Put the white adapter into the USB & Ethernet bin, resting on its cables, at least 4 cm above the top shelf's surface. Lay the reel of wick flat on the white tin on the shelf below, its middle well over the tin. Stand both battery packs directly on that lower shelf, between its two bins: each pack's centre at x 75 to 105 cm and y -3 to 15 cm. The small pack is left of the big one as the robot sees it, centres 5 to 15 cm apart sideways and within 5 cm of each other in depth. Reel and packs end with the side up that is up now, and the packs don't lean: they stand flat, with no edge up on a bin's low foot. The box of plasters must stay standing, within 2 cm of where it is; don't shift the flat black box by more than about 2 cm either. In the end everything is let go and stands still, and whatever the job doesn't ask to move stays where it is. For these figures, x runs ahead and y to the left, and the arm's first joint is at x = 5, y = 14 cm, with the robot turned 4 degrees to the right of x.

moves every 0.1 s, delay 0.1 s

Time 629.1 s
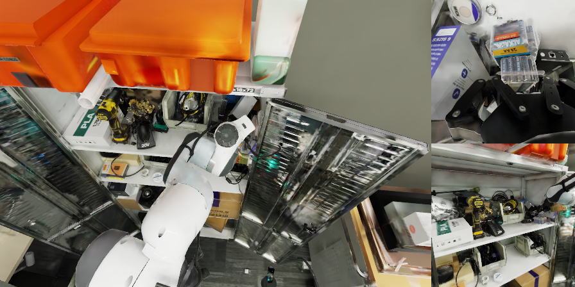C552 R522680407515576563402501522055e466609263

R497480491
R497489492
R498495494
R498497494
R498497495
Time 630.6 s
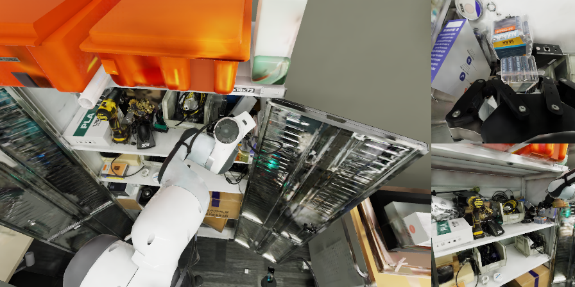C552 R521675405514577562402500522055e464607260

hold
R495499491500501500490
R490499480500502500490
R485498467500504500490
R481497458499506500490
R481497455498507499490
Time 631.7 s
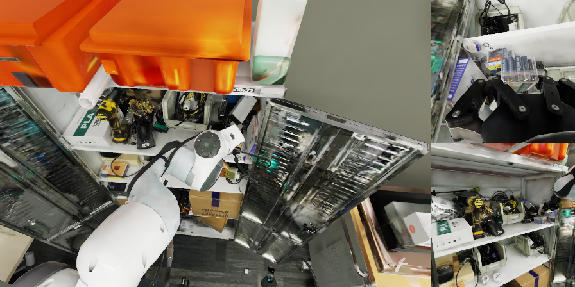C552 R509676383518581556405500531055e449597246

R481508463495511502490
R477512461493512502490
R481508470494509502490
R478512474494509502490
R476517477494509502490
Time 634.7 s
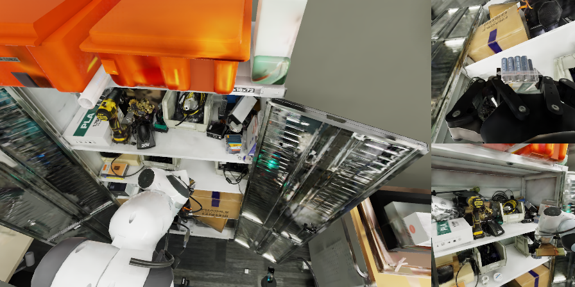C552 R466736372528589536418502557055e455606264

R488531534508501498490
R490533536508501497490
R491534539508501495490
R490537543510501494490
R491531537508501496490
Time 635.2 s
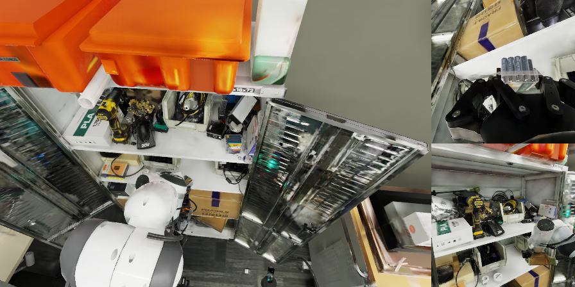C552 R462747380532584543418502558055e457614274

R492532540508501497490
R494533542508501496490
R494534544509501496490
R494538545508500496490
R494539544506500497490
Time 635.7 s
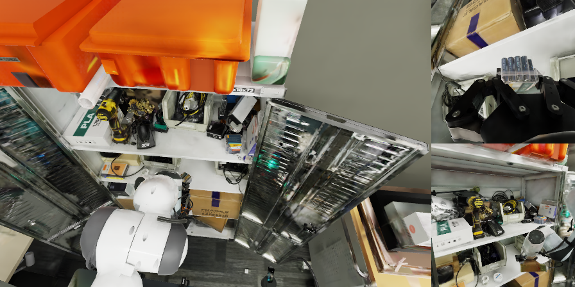C552 R459757391536580548419501558055e458624285

R496537540505500498490
R498534535505500499490
R499530530504500499490
R500526525504500499490
R499520520504500499490
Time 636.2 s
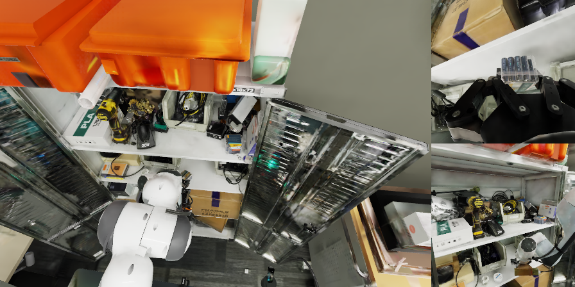C552 R459767399537579549419501559055e458634292

R499518517504499498490
R499517515503499498490
R499516514503500498490
R499515513503500499490
R499515512503500499490
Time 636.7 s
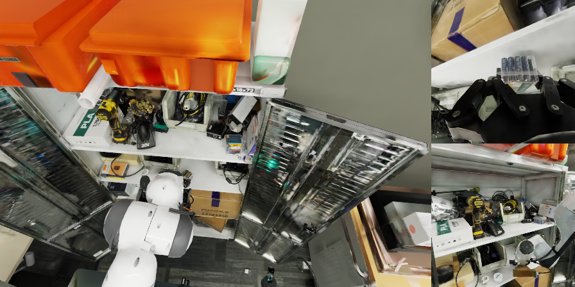C552 R459770402537579549419501559055e459639294

R499516511503499498490
R499514510503499498490
R499513510503499498490
R498511509503500499490
R498509509503500499490
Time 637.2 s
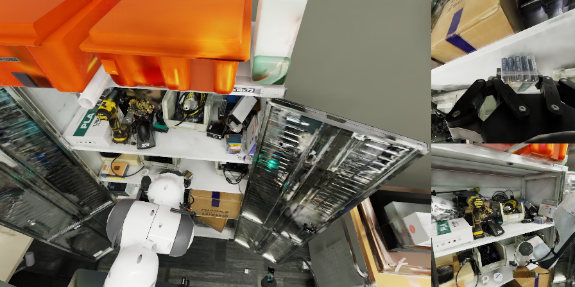C552 R460773403537579549419501559055e459641295

R498508508503499499490
R498508508503499498490
R498508507503499498533
R497507506503500499533
R498505504502500500533
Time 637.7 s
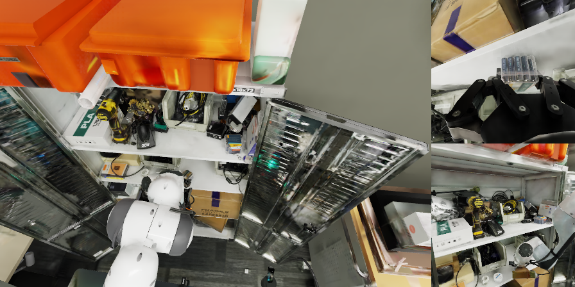C552 R459774404537577551419500558062e458642296

R499503502501500500525
R501503499500500500516
R501503498499500500507
R501502498
R500501498
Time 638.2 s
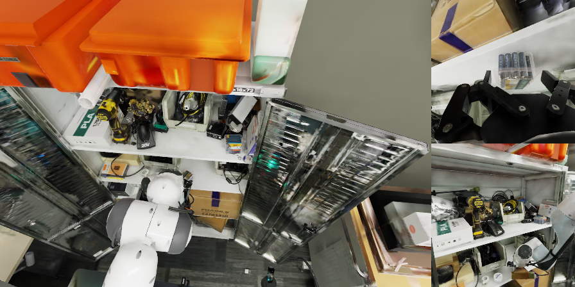C552 R459774405538577552419500558087e457643297

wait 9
R496492493
R492483488
R485468478
R481454470
R483442459500502499500
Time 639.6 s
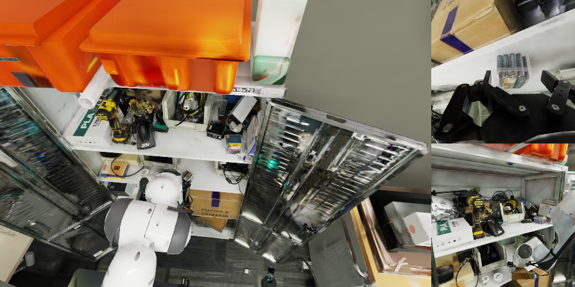C552 R455771403536577552418499558087e456638294

R487436450500503499500
R502436441500506499500
R516438434500509499500
R519455447500508499500
R525455448500509499500
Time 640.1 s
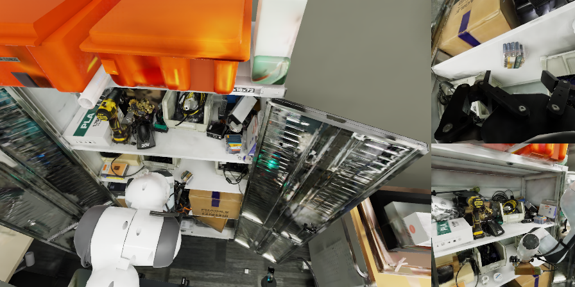C552 R455751388539578550421500561087e453620282

R527452449501511499500
R531443450501513499500
R534434452501514499500
R537428457501513498500
R537425462502513497500
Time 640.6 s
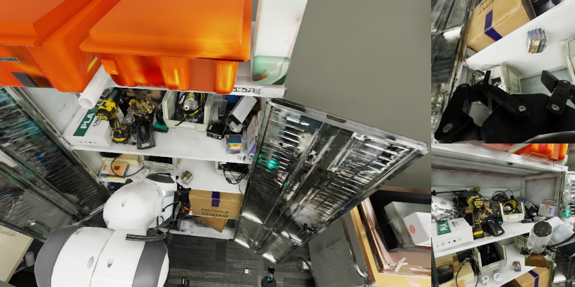C552 R466734375546577543432500573087e449606266

R538424470502513497500
R537424475502513497500
R538425481501513496500
R538426485501513496500
R540429494500514496500
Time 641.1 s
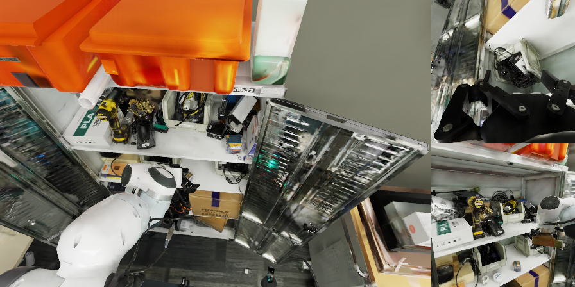C552 R480707369555575536446500584087e443597249

R542432502500515496500
R545438518500517496500
R547446530501519497500
R542462539500518498500
R536478545500517499500
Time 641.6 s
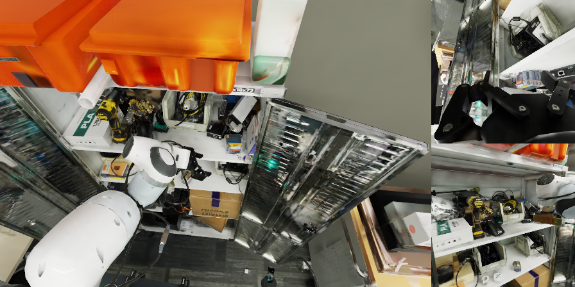C552 R496682372566572524466500594087e442596247

R531489549499516500500
R521497541499512500500
R521501542500512501500
R522502543501512500500
R525501545502513500500
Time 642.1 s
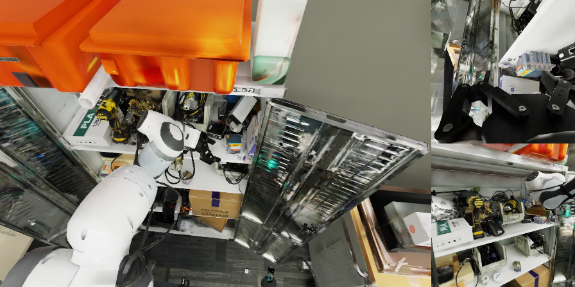C552 R506680384569571512480502598087e448603261

R521501539502512500500
R520504536502510500500
R519504531502508500500
R518503527502507500500
R516502523502507499500
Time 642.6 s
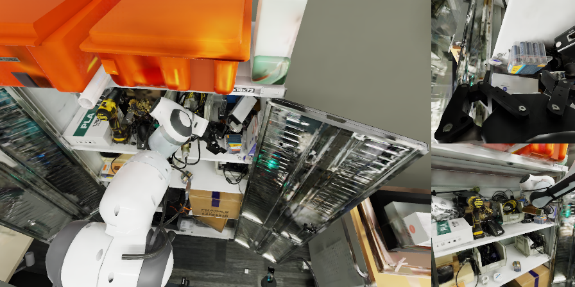C552 R513681395569572507489501599087e453612274

R513501519501506499500
R511500517501505499500
R509499515501504499500
R509499513500503499500
R509499512500503499500
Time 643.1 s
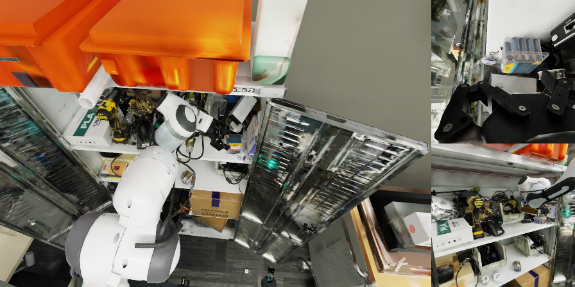C552 R517682400570572505493500600087e454617279

R510499511500503499500
R508498509
R506498507
R504497505
R503497504
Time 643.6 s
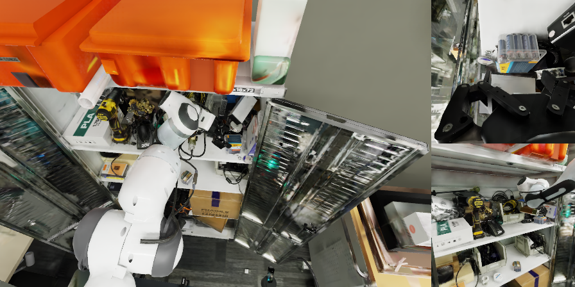C552 R518683402570572504495499600087e455620282

R502497503
R502497502
R502498502
R501499501
hold
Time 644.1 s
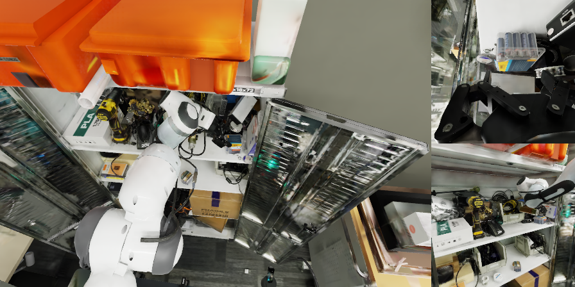C552 R519682403570571503496500600087e455621283

hold
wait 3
R502505500
R505510501
R507515501
R508517502
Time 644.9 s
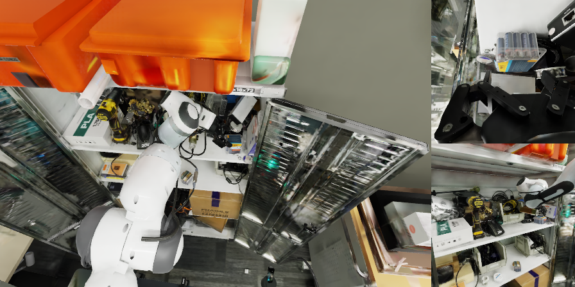C552 R520684402571571502496501600087e455622284

R508518502
R509518503
R508517503
R508516503
R507514502503500500500
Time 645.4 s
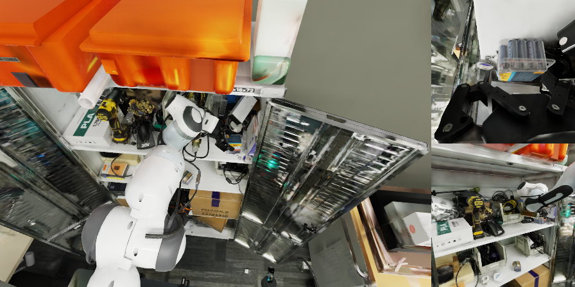C552 R523690402570571500496503600087e456624285

R506512502503500500500
R505509502504500500500
R504506503504500500500
R503504503504500500500
R502503503504500499500
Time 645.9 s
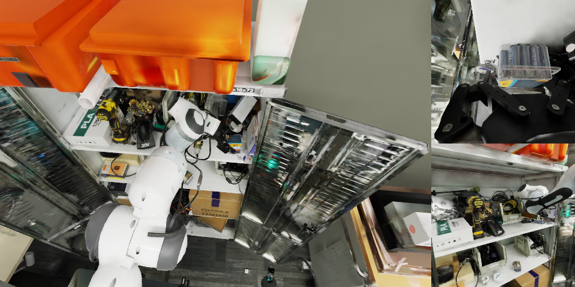C552 R524693402570571500497504600087e457625286

R502503503504500499500
R502503503504500499500
R502503502503500499500
R502502500
R501500499501500499460
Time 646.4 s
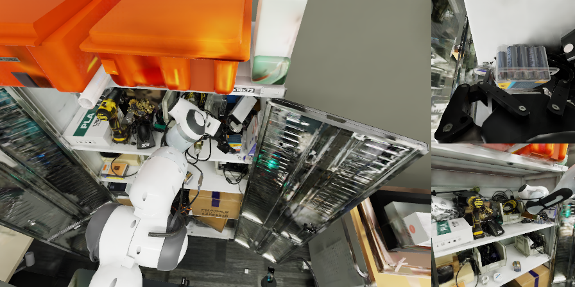C552 R524693403570571501497501600087e457625286

R500499499501499499460
R499498499500499500460
R498500498500500501460
R498500498500500501460
R498500498500500501460
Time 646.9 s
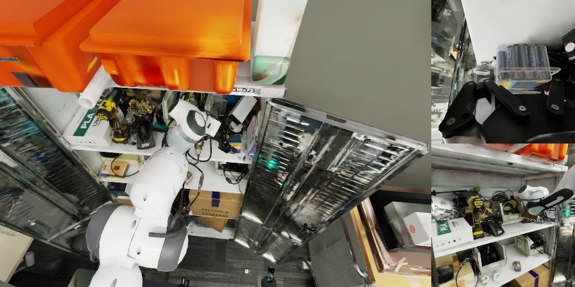C552 R525693403571570502496500600075e457625286

R498500498
R498500498
R498500498
R498500498
R497494497
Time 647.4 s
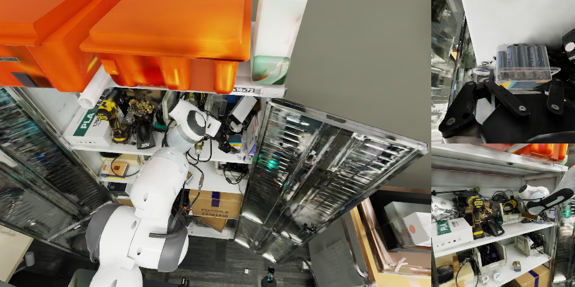C552 R525693403571571503496500600075e457624285

R497489497
R496480495
R495470494
R497470495
R499472495
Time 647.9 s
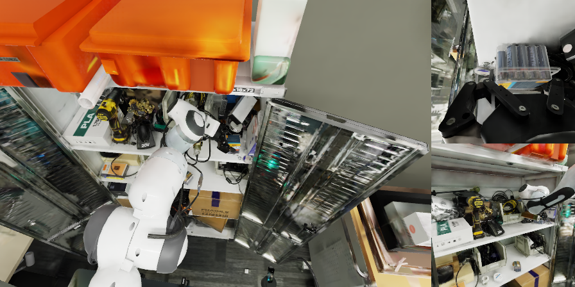C552 R523691402570571503496500600075e457623284

R501478495
R501483496
R502485496
R502484497
R502485498
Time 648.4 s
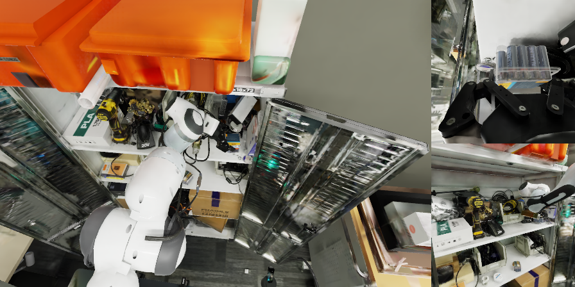C552 R522689401570571503497499600075e456621283

R502488500
R501493502
R501498503
R500501503
R500502503
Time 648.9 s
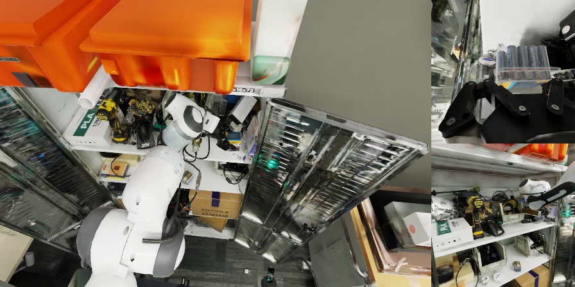C552 R523685400570571502496500600075e456620282

R500502503
R501502503
R502502502
R502502502
R501501502
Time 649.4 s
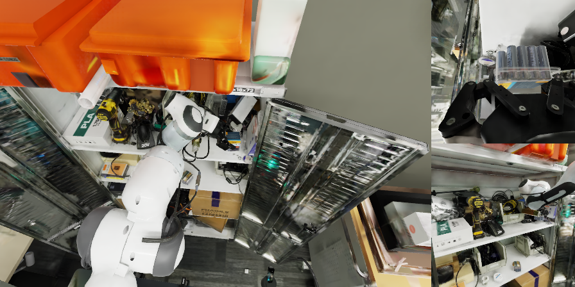C552 R523686401570571502496500600075e456621283

R501501501
hold
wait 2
R497498489500498500490
R494497477500496500490
R490495463500494499490
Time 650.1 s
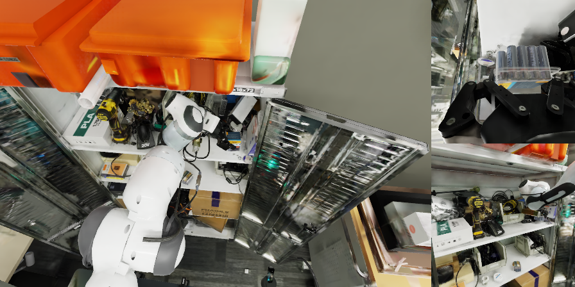C552 R523686400570571502496501600075e456619281

R487492451501492499490
R487491444501492499490
R485491438501492499490
R484492436502491498490
R482494435502491498490
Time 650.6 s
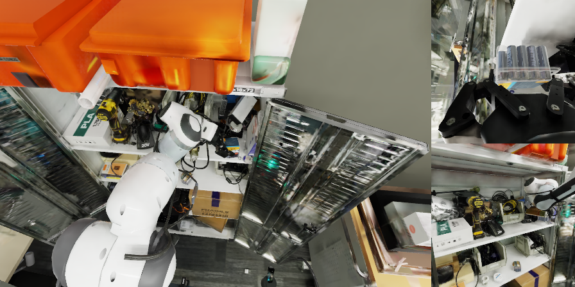C552 R519684388570571507488502599075e453609269

R485496446502493498490
R484499446502492498490
R482503447503491498490
R480506444503490498490
R483505453503492498490
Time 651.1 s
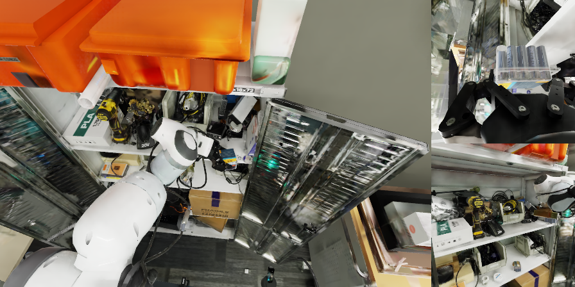C552 R514684372569572513479502598075e447599254

R480511456503491498490
R477519460503490499490
R474527460503489499490
R479522466503492500490
R479526474503492500490
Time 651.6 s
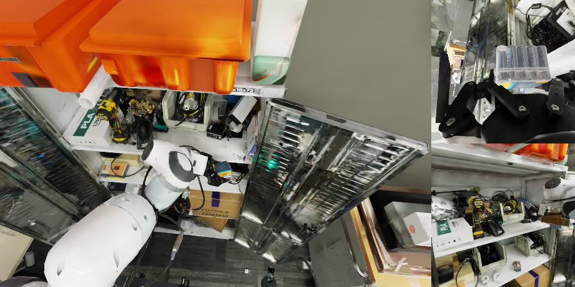C552 R508691361567572520468503595075e443596244

R478530482503492500490
R476537487503491501490
R480531489503493501490
R481534494503493502490
R481537500503493502490
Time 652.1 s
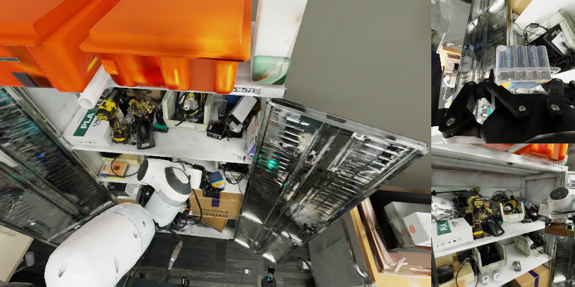C552 R502702358564572526460503591075e443595244

R480543504503492503490
R483537503502494503490
R482539507502494503490
R482539511502494503490
R480542516503493503490
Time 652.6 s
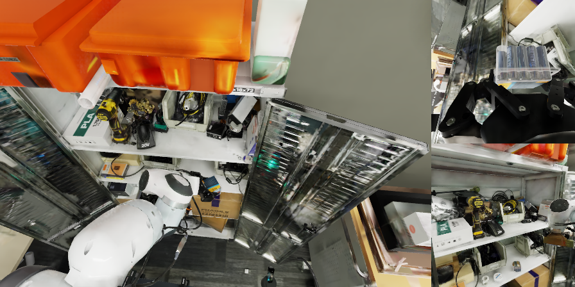C552 R498715360561573530453504588075e446598251

R481534514503494503490
R481536518503494503490
R481537521503493503490
R480540524503493503490
R482533519503494504490
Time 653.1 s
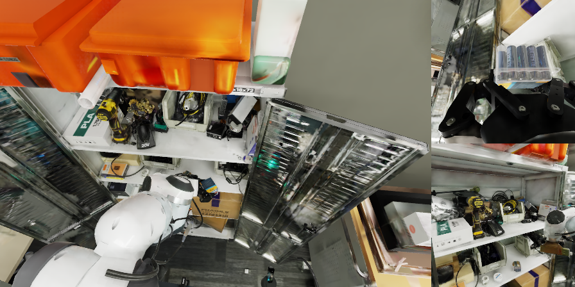C552 R494728366559573534447504584075e451603260

R482534522503494504490
R482535525503494503490
R481538529504494503490
R483532523504495503490
R484532526504495503490
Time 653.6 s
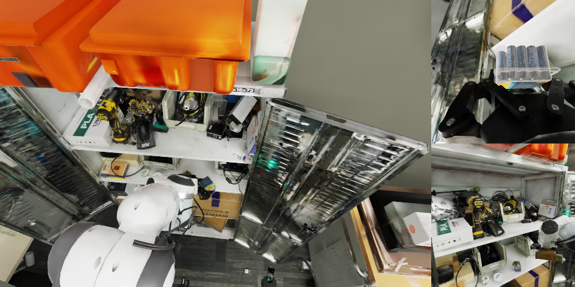C552 R491740374557573538441504581075e455611271

R485532529504495502490
R486533533504495502490
R486527527504496502490
R488528529504497502490
R489528531504497501490
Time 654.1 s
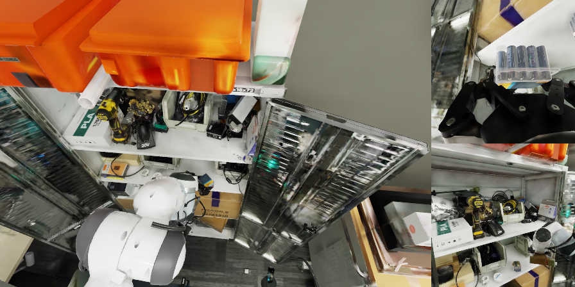C552 R490750385555573542437503577075e458620281

R489528534504497501490
R490532536504498501490
R491533535504498502490
R492531531503498502490
R493528525503498502490
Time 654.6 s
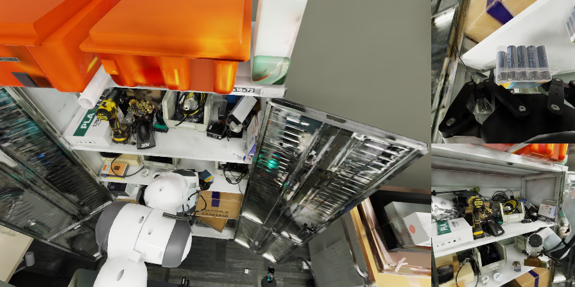C552 R490760397555571544435503576075e459631290

R494524519502498502490
R494520515
R493515510
R493512507
R492511504
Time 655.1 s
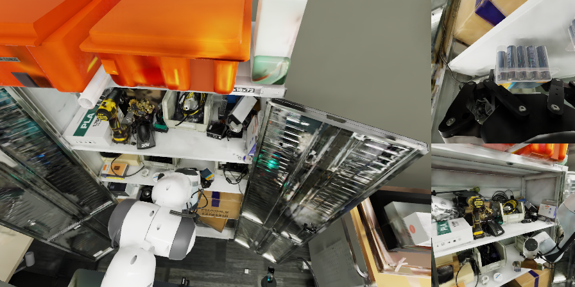C552 R491767403555571545436502576075e460640294

R492510503
R492509501
R492509501
R492510500
R492508499
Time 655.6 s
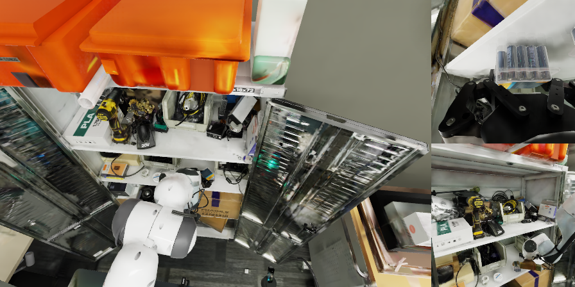C552 R491770404555571545435502576075e461643296

R492507499
R492505498
R492503498
R492502497
R492502497
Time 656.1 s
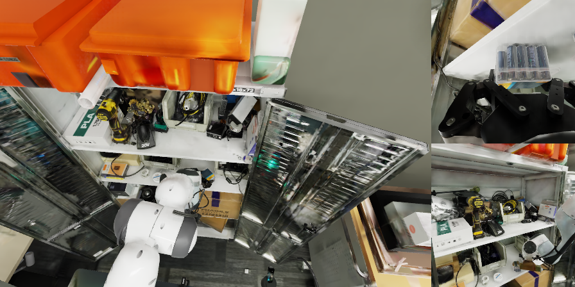C552 R491772405555571545435502576075e461645296

R491502497501498502514
R491502496501499502512
R492502496501500503512
R494502495501501503507
R496504493
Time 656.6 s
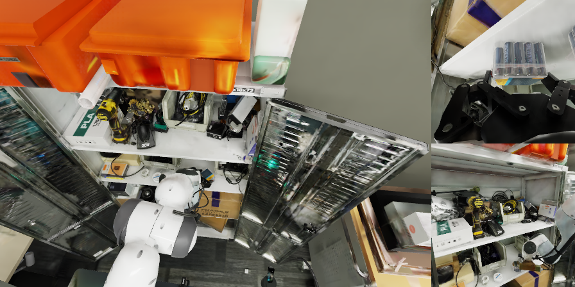C552 R490771406554570547434501575087e461645296

R498505492
R498504493
R499502495
R500500497
hold
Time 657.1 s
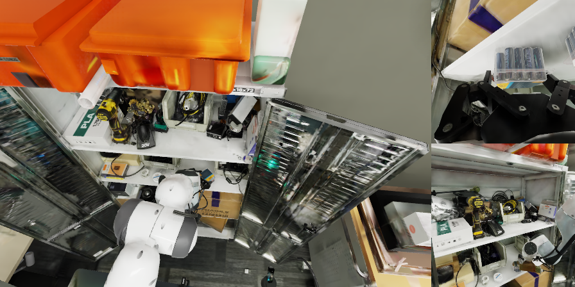C552 R489772404553571546435500576087e461644296

hold
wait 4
R495492496
R490483491
R481468483
R475455477
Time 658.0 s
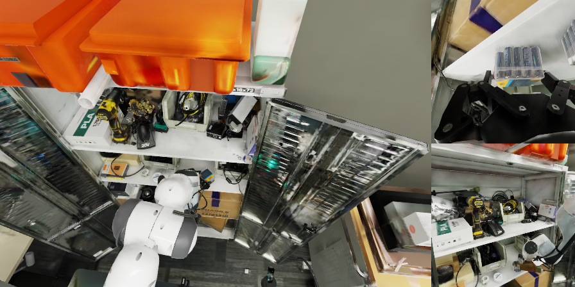C552 R487769403552571547434499575087e460640294

R476446464499502499469
R480441453499504499469
R495442439498508499471
R509445430498511498481
R521444428498513498491
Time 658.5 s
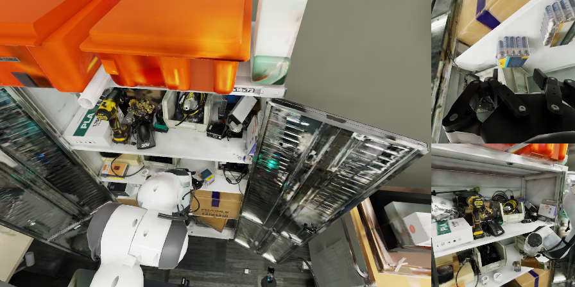C552 R480751390552572546435498576056e456623283

R520459445498511498500
R524456448499512499500
R526450454499513499500
R530440456499515498500
R534429463498515497500
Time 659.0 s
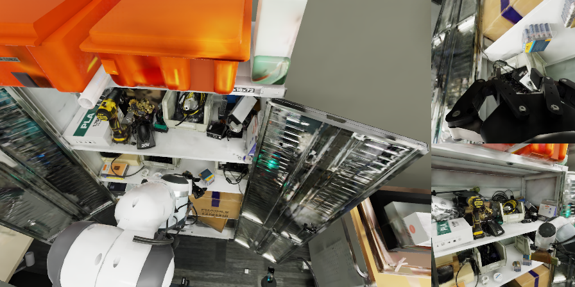C552 R488734373558572539447497585055e452607267

R535422469498515497500
R535420477498514497500
R535421484498513498500
R537425492497515499500
R539428499496517500500
